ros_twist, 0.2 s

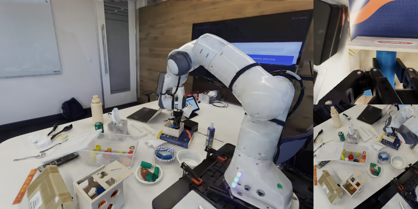R 574 -311 89, 6 -18 -98, -35 92 -19, 29. Camera -98 560 650, 68 -65 -33, -68 -73 3

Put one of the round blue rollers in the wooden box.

twist: {linear: {x: 0.001, y: 0.001, z: -0.008}, angular: {x: 0.00, y: 0.00, z: 0.00}}
gripper: {position: 0.000}
